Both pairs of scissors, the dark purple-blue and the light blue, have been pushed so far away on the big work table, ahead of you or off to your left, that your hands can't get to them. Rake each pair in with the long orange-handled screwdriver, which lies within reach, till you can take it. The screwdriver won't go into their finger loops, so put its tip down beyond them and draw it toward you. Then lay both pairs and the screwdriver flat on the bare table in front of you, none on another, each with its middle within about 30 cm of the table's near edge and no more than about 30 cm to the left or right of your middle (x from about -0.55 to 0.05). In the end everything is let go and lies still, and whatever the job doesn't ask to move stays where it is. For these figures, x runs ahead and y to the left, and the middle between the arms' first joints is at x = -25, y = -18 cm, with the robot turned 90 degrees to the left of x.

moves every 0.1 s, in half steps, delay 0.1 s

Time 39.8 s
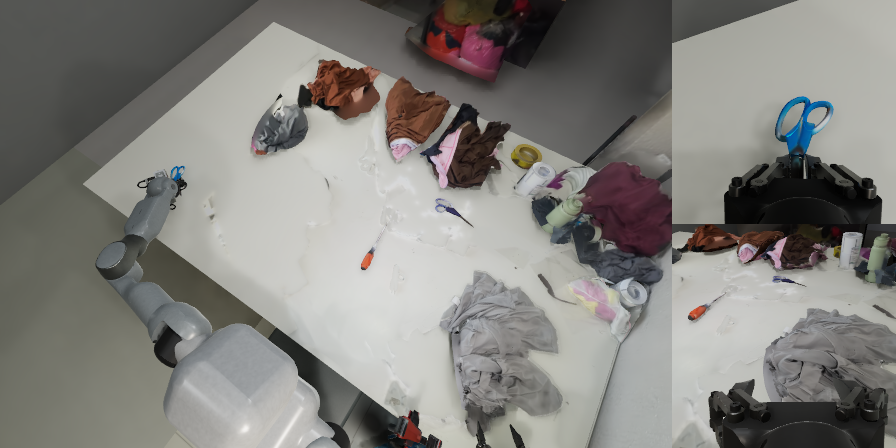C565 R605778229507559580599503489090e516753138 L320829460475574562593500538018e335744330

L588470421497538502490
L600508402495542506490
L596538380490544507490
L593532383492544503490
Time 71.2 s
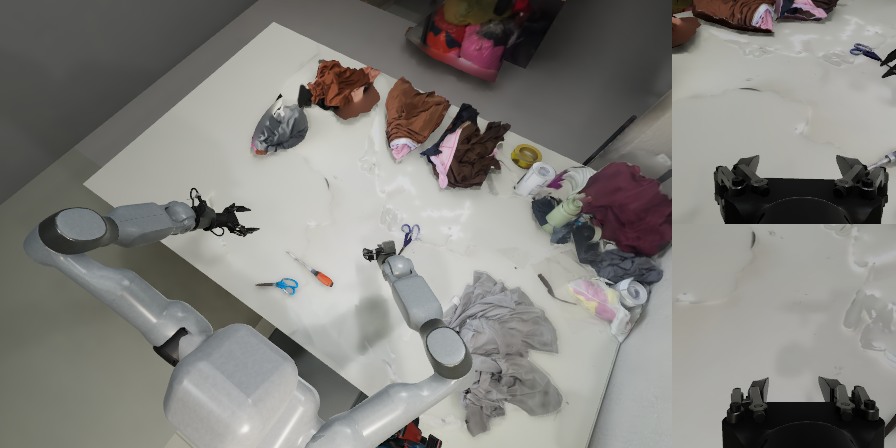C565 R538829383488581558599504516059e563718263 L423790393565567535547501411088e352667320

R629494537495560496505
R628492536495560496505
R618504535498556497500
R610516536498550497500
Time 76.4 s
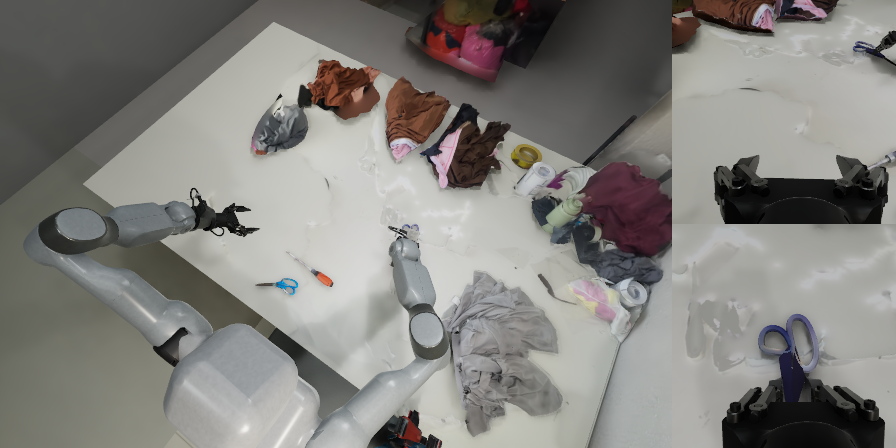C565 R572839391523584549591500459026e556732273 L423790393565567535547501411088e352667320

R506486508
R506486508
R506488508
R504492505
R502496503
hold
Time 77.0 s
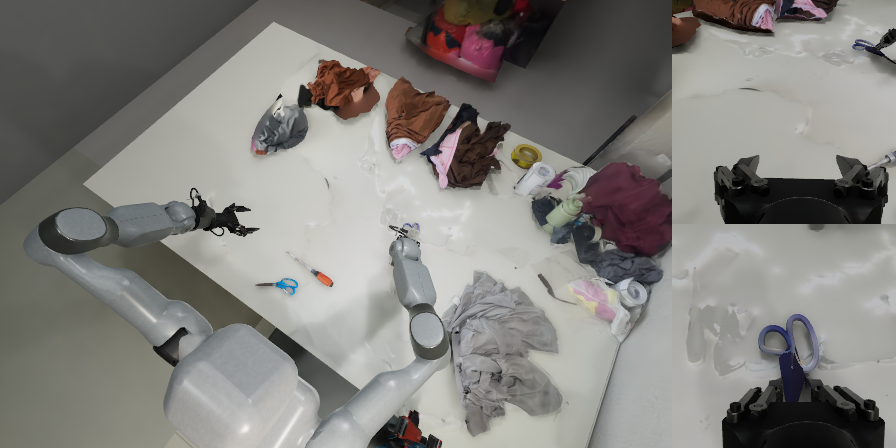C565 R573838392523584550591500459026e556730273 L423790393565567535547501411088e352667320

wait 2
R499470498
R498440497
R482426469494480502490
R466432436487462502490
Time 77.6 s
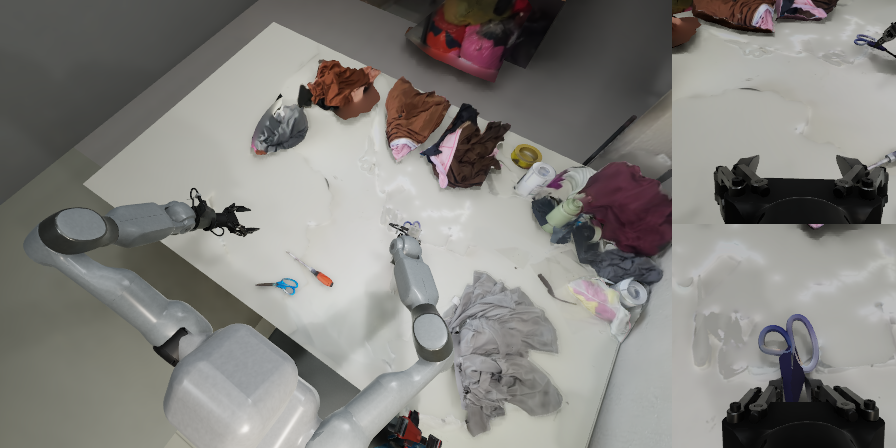C565 R570829390519585549593499464026e559725269 L423790393565567535547501411088e352667320

R462462404481450501490
R457488393480444503490e524420448
R451506382478444504490e511420457
R453504378477442499490
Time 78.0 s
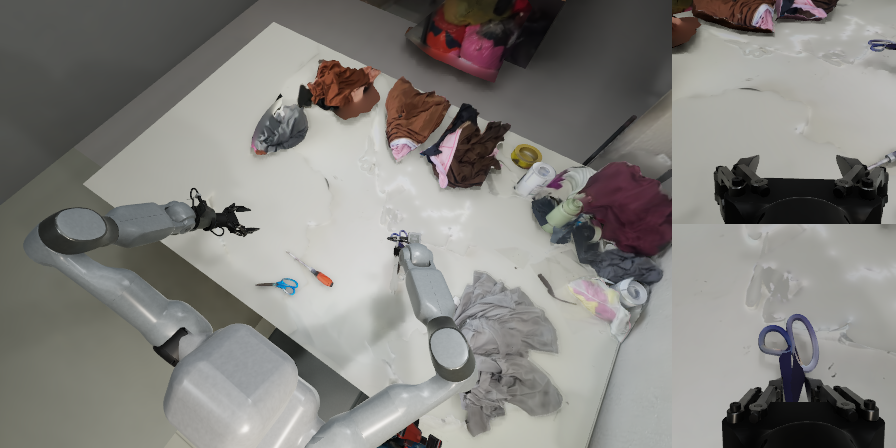C565 R559825370499591541600500504026e565711259 L423790393565567535547501411088e352667320

R444502380486444501490
R436504378494448505490
R428508374500452507490e511450437
R425508377504454509490e512456435
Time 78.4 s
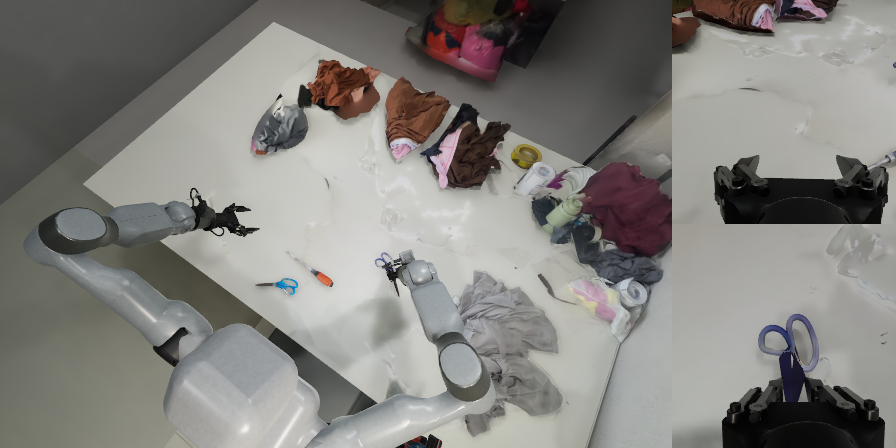C565 R546826348482593534591502542026e567701248 L423790393565567535547501411088e352667320

R425508374509456509490
R421508379513460511490
R416508375515462514490
R414508379515462514490
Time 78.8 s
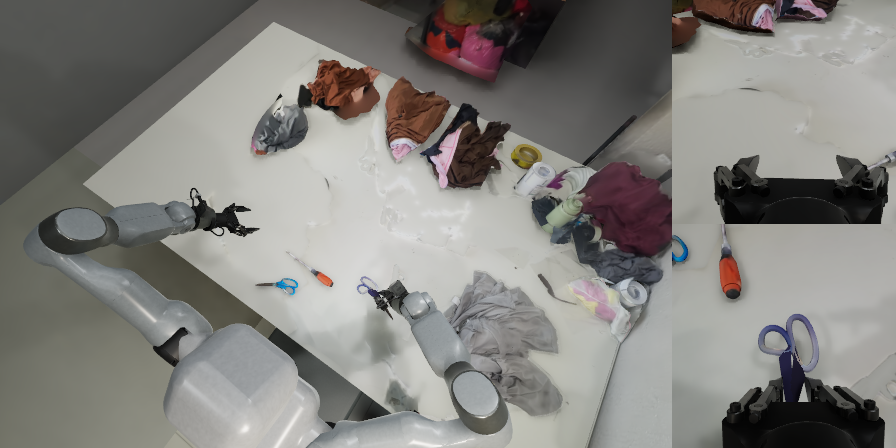C565 R532827327468589534574501567026e570698235 L423790393565567535547501411088e352667320

R434528402511470512490
R448548426507478510490e518548460
R474566457502490506490e516554491
R486570481
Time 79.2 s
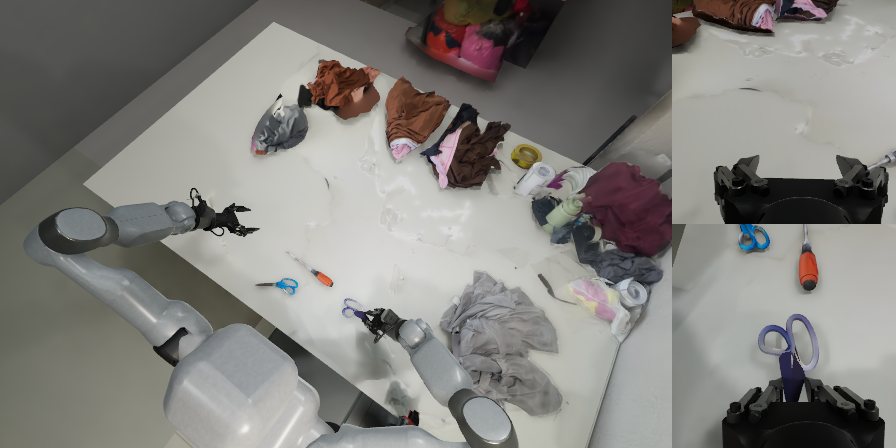C565 R519835310455583533559499581026e574704225 L423790393565567535547501411088e352667320

R498556494
R495540494
R495520496499500498534
R496508498499500498534
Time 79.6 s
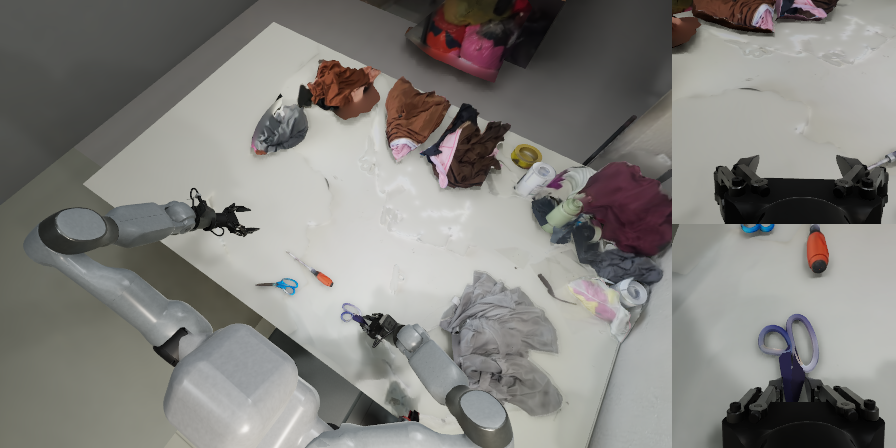C565 R519842310455583533559500581027e575709227 L423790393565567535547501411088e352667320

R495504496498500501530
R496504495498500501512
R498504494
R499502496
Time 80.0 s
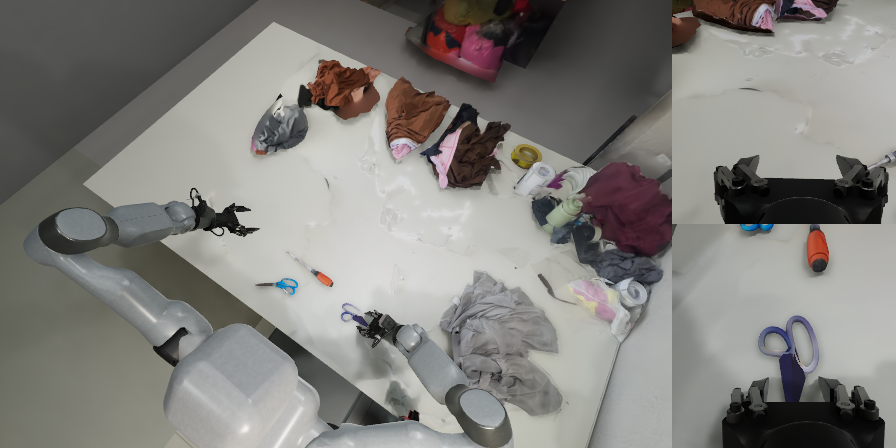C565 R519842310455583533559499581058e575709228 L423790393565567535547501411088e352667320

R498502497
R498502497
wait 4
R506480508500500500506
R513458518500500500506
R523426535502500499514
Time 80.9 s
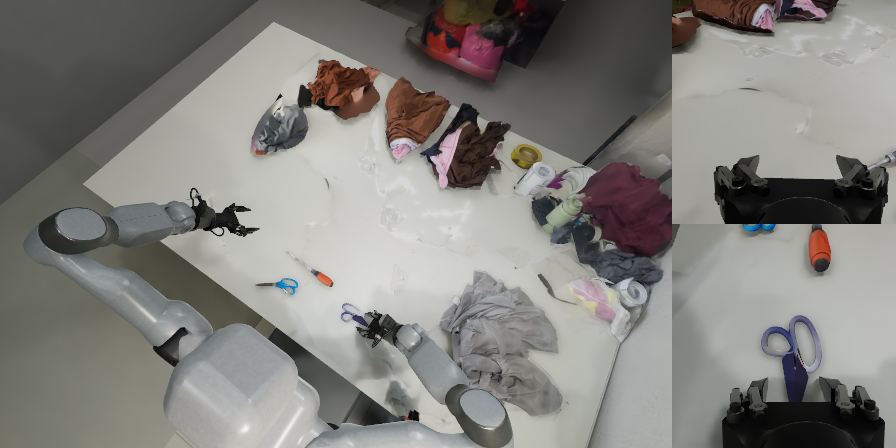C565 R519841310455583532559501581061e574708227 L423790393565567535547501411088e352667320

R530406545503500500511
R533394552504500499517
R538396552505502496512
R529414543503500498513e495478476
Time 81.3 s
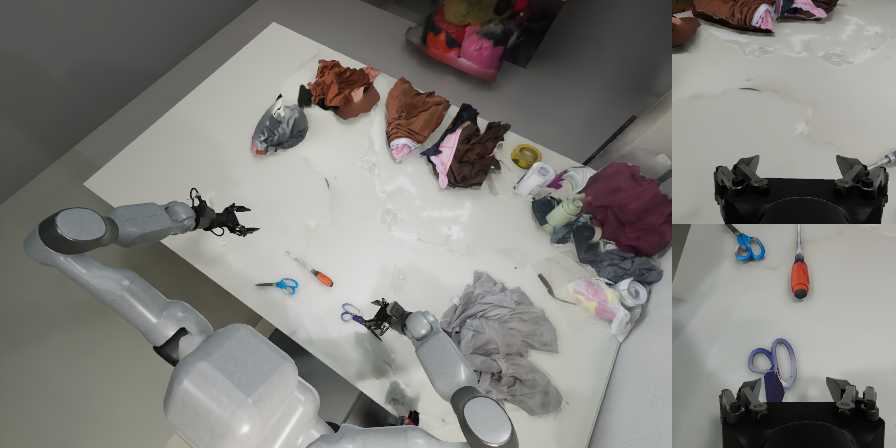C565 R525821317455583532559501581081e573700224 L423790393565567535547501411088e352667320

R523432535504500499508e499488481
R515462521504502499505
R508484511
R502496503
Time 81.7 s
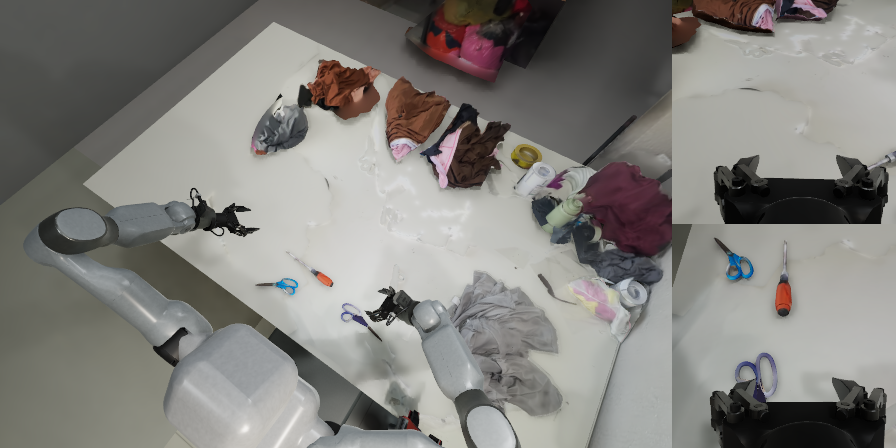C565 R527813321455583533559500581088e572697221 L423790393565567535547501411088e352667320

hold
hold
hold
hold
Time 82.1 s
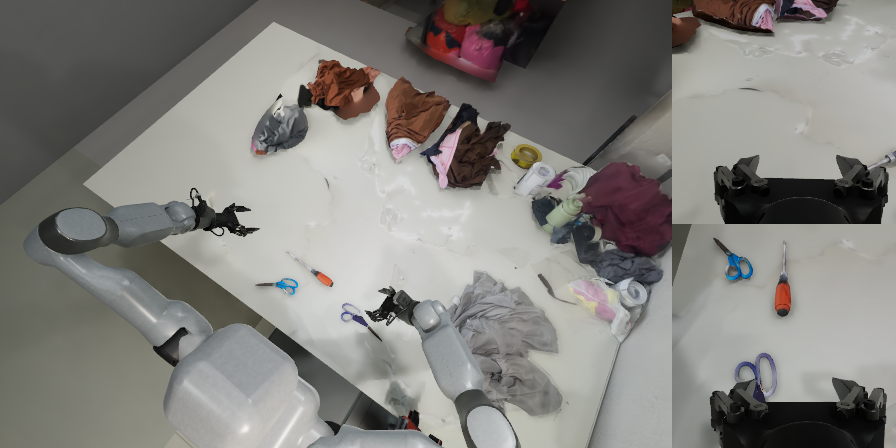C565 R527813322455583533559500580088e572697221 L423790393565567535547501411088e352667320

hold
hold
hold
hold
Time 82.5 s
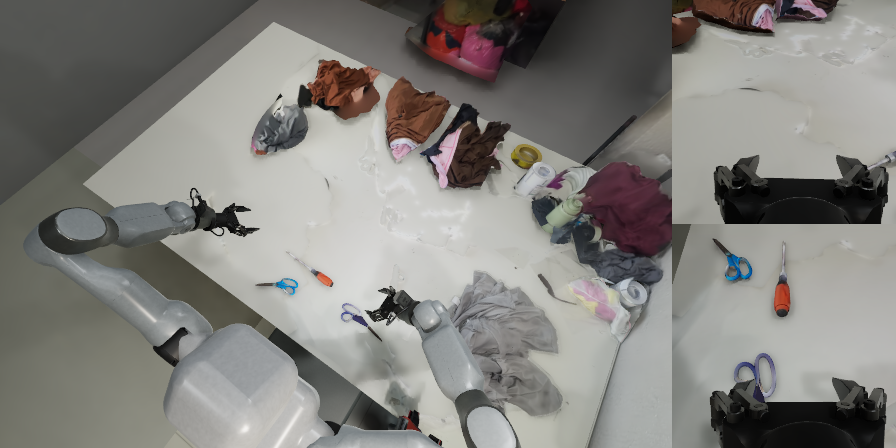C565 R527813322455583533559500580088e572697221 L423790393565567535547501411088e352667320

hold
hold
hold
hold
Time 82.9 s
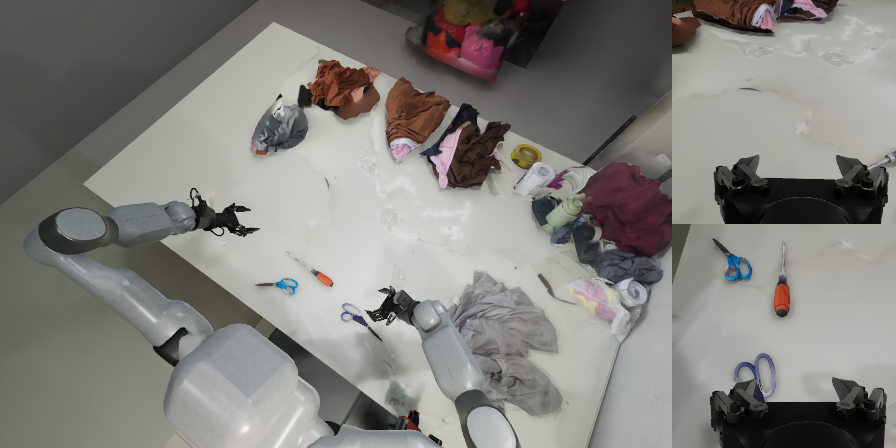C565 R527813322455583533559500580088e572697221 L423790393565567535547501411088e352667320

done
